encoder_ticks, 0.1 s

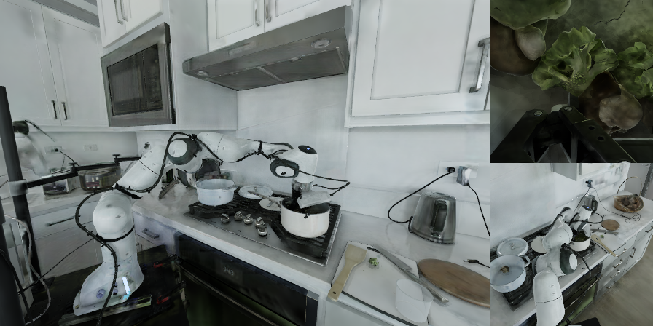R joints -2 44 -40 -70 49 102 -120, 702 -279 75, 20 27 -94, -94 31 -11, 53. Camera 61 -819 459, 54 83 -16, 84 -55 -1
2024,2554,1588,1256,2601,3211,687,53

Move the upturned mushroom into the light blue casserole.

2023,2554,1589,1256,2601,3212,688,59
